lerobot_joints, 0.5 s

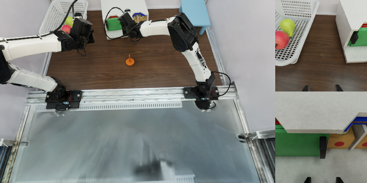R joints 51 136 104 -10 35 27, 456 12 84, 83 11 -54, 15 -99 2, 29. L joints -44 73 44 -15 -43 -32, 317 255 171, 85 12 -51, 13 -99 -2, 30. Camera -291 -23 746, 39 -1 -92, -3 -100 0
{"right_j1.pos": 51.1, "right_j2.pos": 136.3, "right_j3.pos": 104.2, "right_j4.pos": -9.7, "right_j5.pos": 35.0, "right_j6.pos": 26.7, "right_grip.pos": 32, "left_j1.pos": -44.4, "left_j2.pos": 73.1, "left_j3.pos": 44.0, "left_j4.pos": -14.8, "left_j5.pos": -43.2, "left_j6.pos": -32.0, "left_grip.pos": 34}

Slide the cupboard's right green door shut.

{"right_j1.pos": 49.4, "right_j2.pos": 139.3, "right_j3.pos": 109.0, "right_j4.pos": -8.3, "right_j5.pos": 34.0, "right_j6.pos": 24.4, "right_grip.pos": 34, "left_j1.pos": -44.4, "left_j2.pos": 73.1, "left_j3.pos": 44.0, "left_j4.pos": -14.8, "left_j5.pos": -43.2, "left_j6.pos": -32.0, "left_grip.pos": 34}
